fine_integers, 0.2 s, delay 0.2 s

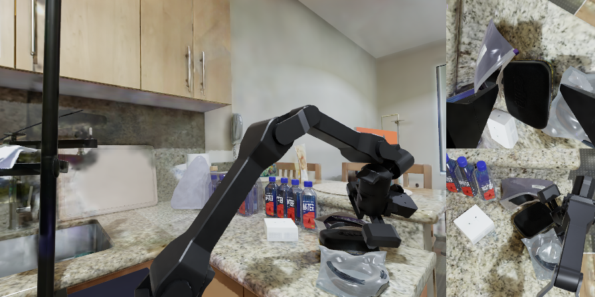R 527 -77 87, 46 28 -84, -69 -49 -54, 86. Camera -113 -290 294, 63 78 2, 78 -63 -2
52728,-7667,8692,-23252,12197,-3962,8600

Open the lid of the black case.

53339,-7521,6582,-23323,11959,-4344,8600
